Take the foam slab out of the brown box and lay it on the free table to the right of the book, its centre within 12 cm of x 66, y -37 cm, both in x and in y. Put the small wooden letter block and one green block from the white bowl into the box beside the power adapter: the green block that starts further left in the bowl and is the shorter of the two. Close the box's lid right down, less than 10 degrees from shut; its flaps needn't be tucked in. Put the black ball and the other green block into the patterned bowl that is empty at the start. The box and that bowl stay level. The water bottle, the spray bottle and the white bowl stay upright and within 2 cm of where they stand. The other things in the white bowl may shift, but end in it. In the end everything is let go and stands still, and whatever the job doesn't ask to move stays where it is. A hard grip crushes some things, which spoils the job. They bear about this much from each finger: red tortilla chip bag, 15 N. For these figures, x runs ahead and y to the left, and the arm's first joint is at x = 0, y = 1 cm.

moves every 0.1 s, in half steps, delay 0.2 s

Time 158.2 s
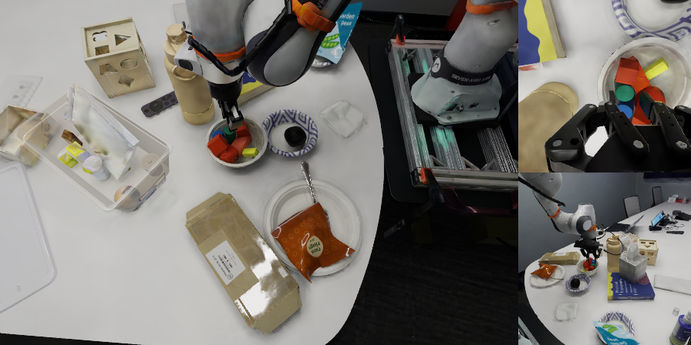C563 R481650361499600501541502409040e571510375

R497494500
hold
hold
hold
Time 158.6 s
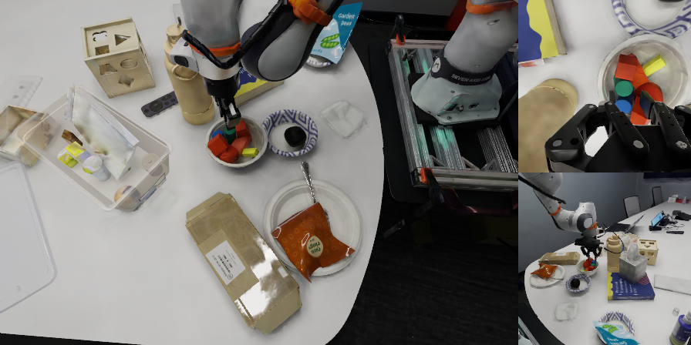C563 R480648361500600500541500409040e571509375

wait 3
R501508499499490501500
R500512497497482500500
R500526497497476500500
R497538500499472501500
R496546502499480501500
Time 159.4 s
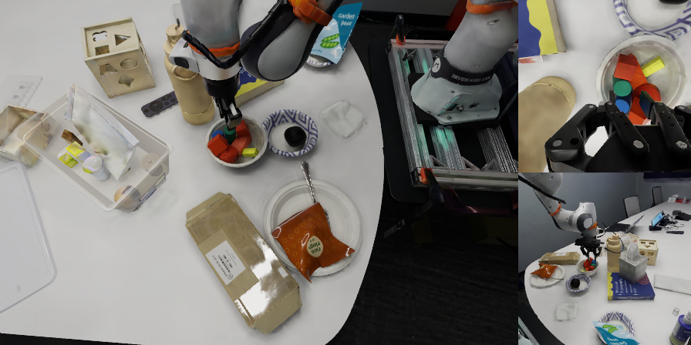C563 R480648360500600500546499411040e571509375

R493546502499488504500
R489542501499494504500
R487538499500498506500
R486532498500498506500
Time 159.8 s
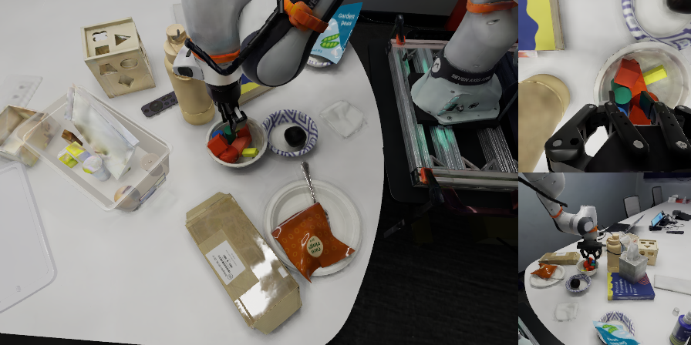C563 R482652361502600499554498416040e569511376

R484528497499500507500
R483524498499500507500
R483522498499500507500
R484518499
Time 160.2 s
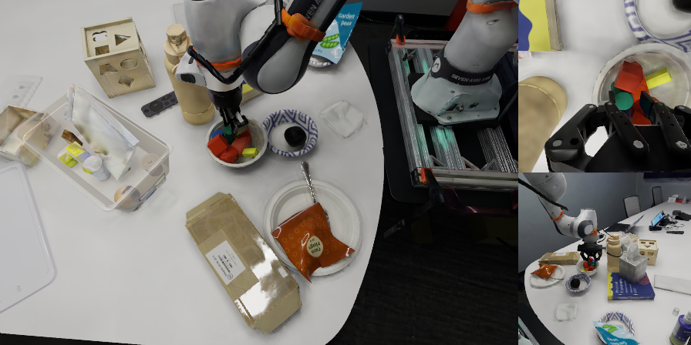C563 R482656361502600499555498416040e567513375

R484516499
R484512499
R484510499
R484510499500500506460
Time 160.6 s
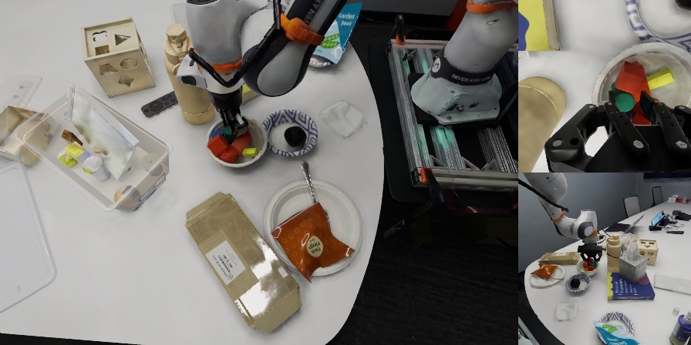C563 R482657361502600499555498416040e567513375

R484510499500500506460
R487510499500500503462
R490508499500500503470
R492508500500500503470
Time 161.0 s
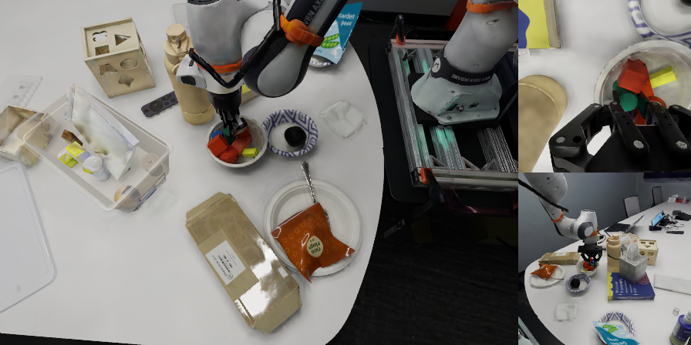C563 R481657361501600498555498416029e566513375

R496508502501500501470
R497506503
R497506503
R497506503
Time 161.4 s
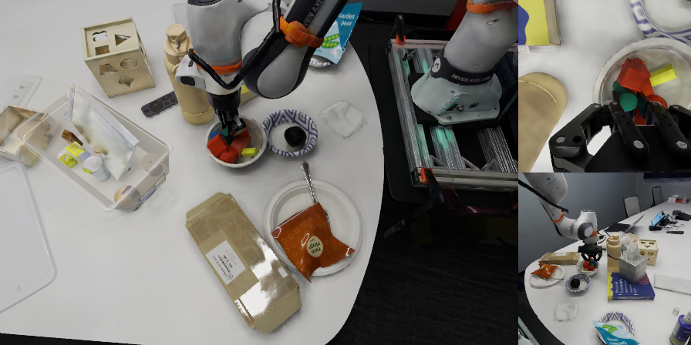C563 R480658360500600498555499416029e566514375

R499506501
R500488503
R502468504
R504448504
R507428507
R512394508
R519364509
R525362509
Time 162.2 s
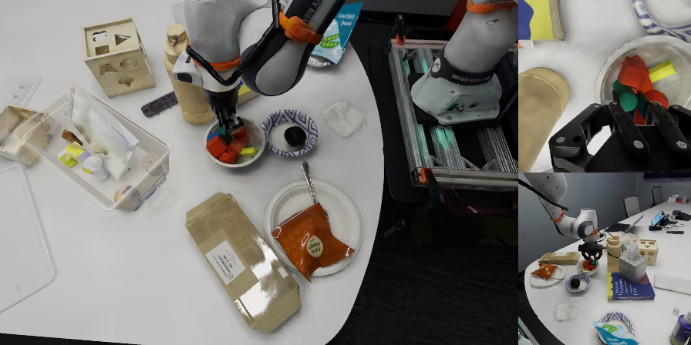C563 R478656360498600498555499416029e567513375

R527370508
R530408508504500496490
R532446510505500494490
R532472512505502494490
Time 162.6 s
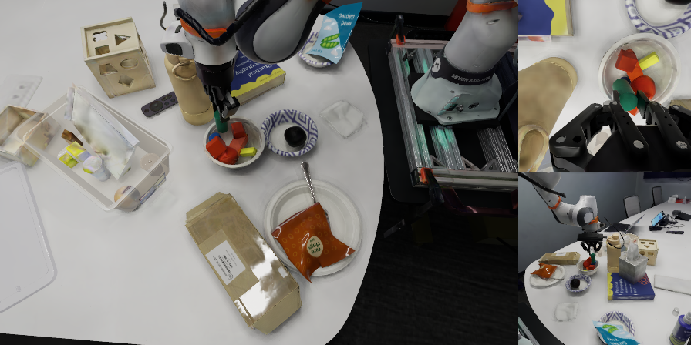C563 R477638360497600496555499417029e575506378

R532486512507502493490
R532488512507502493490
R530486511505502494490
R525484509505502497490
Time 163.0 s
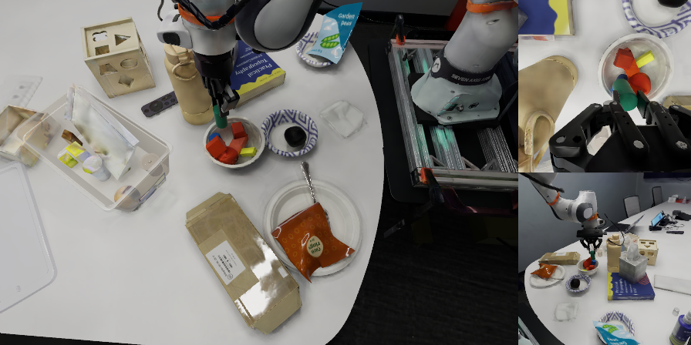C563 R477635359497600496555498417029e577505379

R519484506
R514486502
R507492501
hold
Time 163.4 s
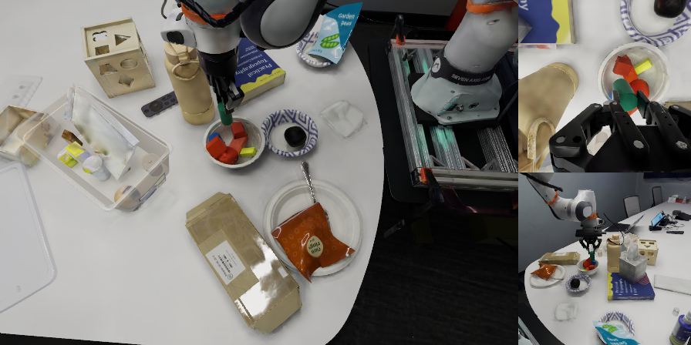C563 R480634361499600499555499417029e579504379

hold
R497506500
R496504499
R494504497
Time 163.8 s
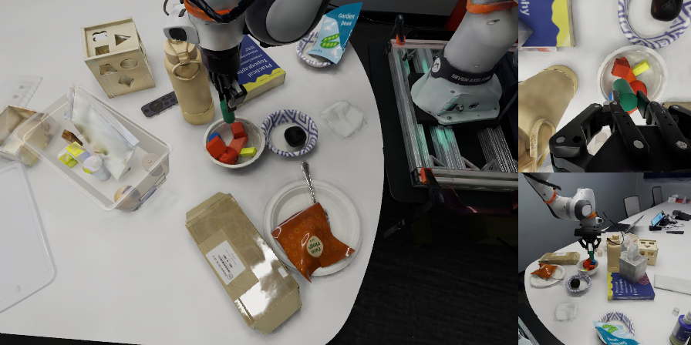C563 R481633361499600499555499416029e580503379

R494504497
R494504497
R494504497
R494504497
R493504499
R493504499
R493502499
R493500499
R493500499
R496500499
hold
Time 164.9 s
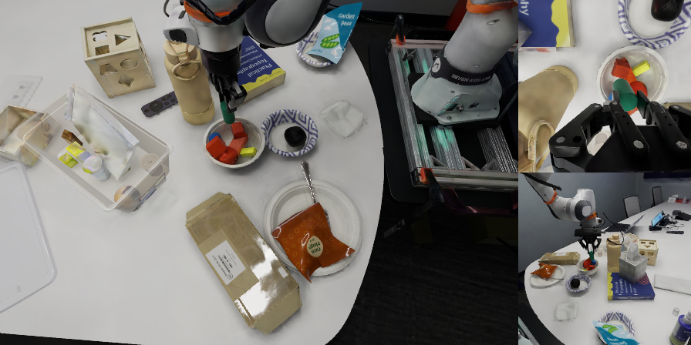C563 R481633361500600499555499416029e580503379

hold
hold
R520502505500510500490
R543504509499520501490
R572506513499532501490
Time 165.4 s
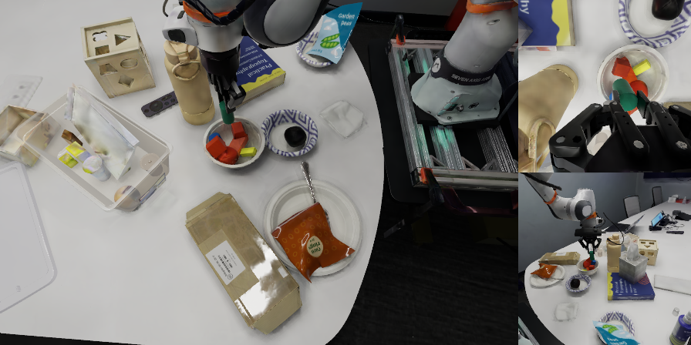C563 R481633361499600499555499416029e580503379

R599504519500538503490
R590496516500532503490
R599492519499534504490
R600490520499536504490
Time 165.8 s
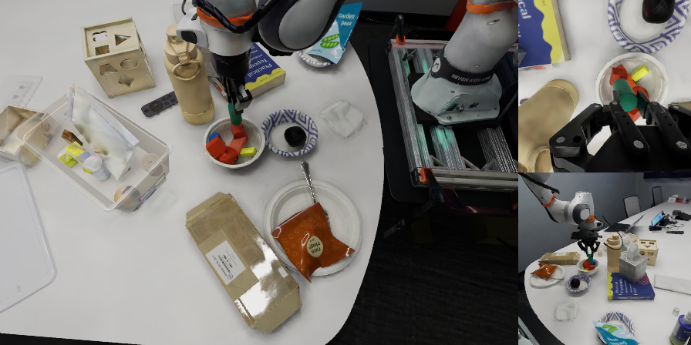C563 R487636362499600499542500409029e582502379

R590490519499532504490
R589490518499530504490
R580490515497526503490
R573492514497524503490
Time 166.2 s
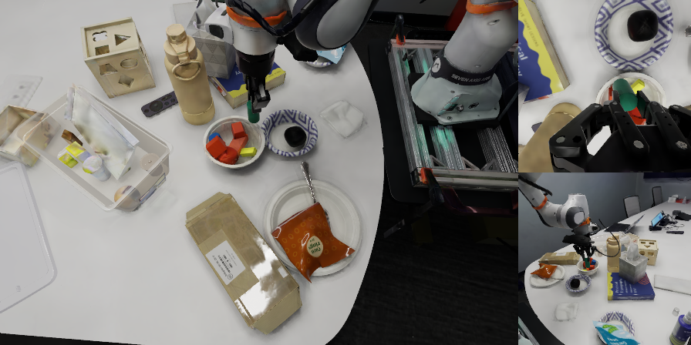C563 R497637364498600500527501404029e589498382

R564492512497522503490
R557492511500518503490
R549492509499514501490
R544492507499512501490
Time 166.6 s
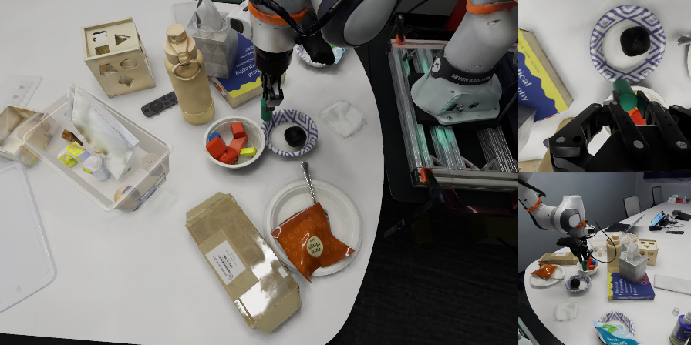C563 R505637366497600500516500401029e595496384

R540492506499512501490
R539492508499512501490
R539494508499512501490
R534492507497508503490
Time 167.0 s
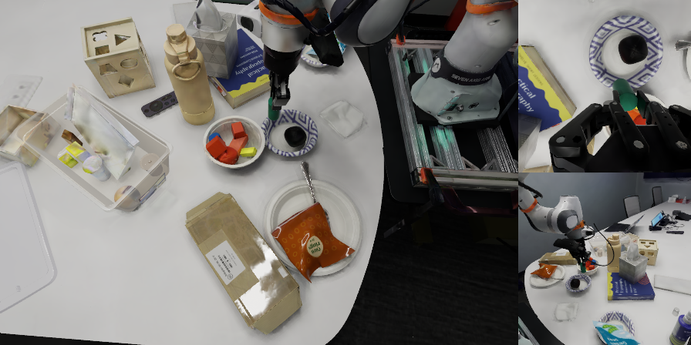C563 R509637367497600500510501401029e597495385

R529492504497506503490
R523492504
R520492505
R519492503
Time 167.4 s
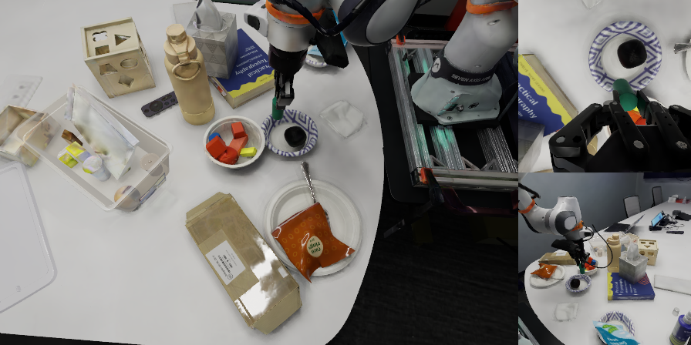C563 R511637367496600500507500400029e599494385

R517492505
R516494503
R511494502
R506496500
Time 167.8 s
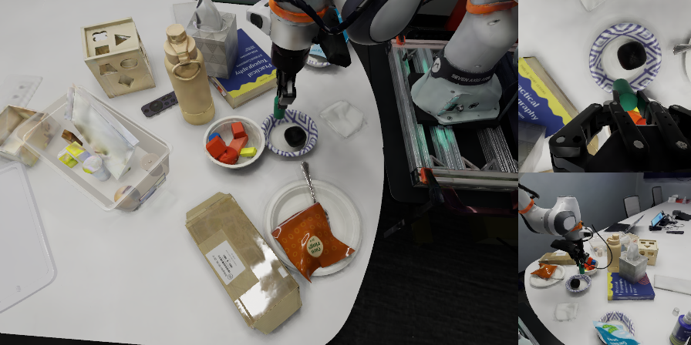C563 R512637367496600500506500400029e601494386

hold
hold
hold
R497504500
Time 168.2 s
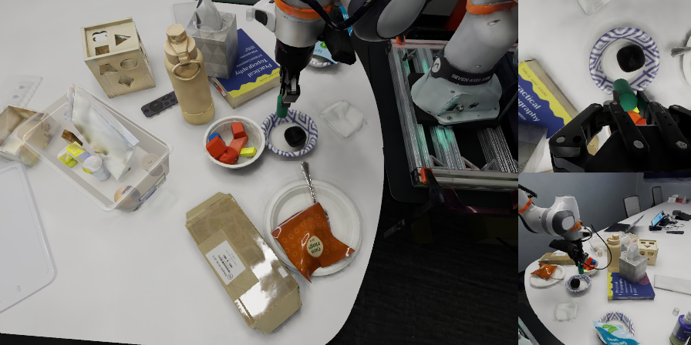C563 R514636368495600499506499400029e603494387

R497504500
R497504500
R497504500
R497504500
R497504500
R497504500
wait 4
R496498499
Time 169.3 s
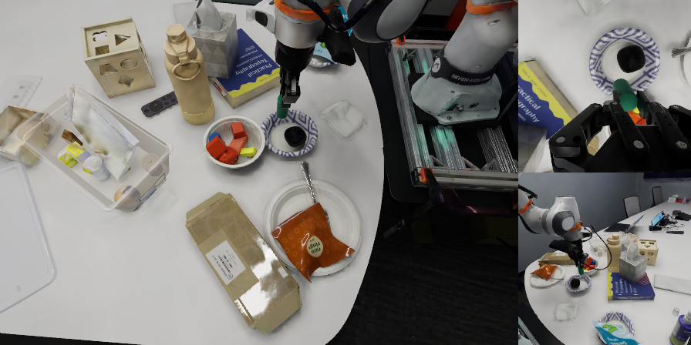C563 R514636368496600499506500400029e602494387

hold
hold
hold
hold
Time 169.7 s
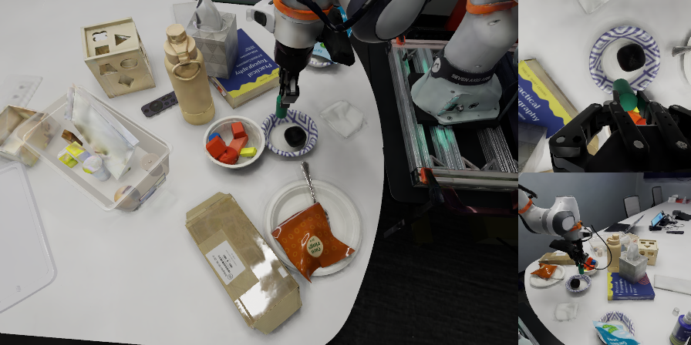C563 R513636368495600499506500400029e602494387

hold
R510526509
R521554519
R524568524
R521578519
R512578511
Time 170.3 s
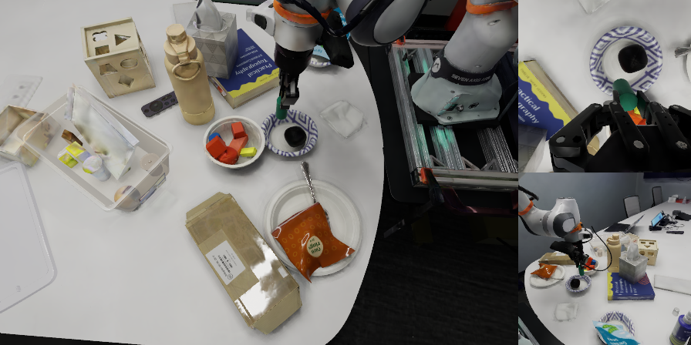C563 R514639368496600500505500400029e600494386

R503568503
R499560499
R498546496
R497538495
